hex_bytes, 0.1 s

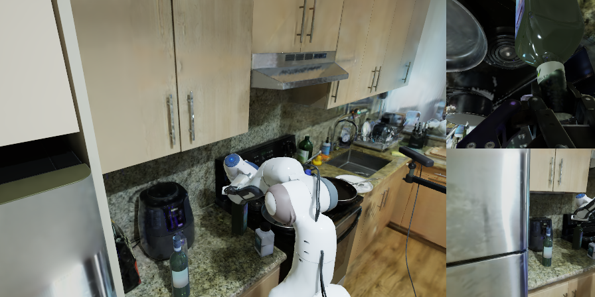R 94 737 1234, 16 78 60, -97 0 25, 31. Camera 1019, 0 38 93, 100 0 0

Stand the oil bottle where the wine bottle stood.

800800800800800800EE9
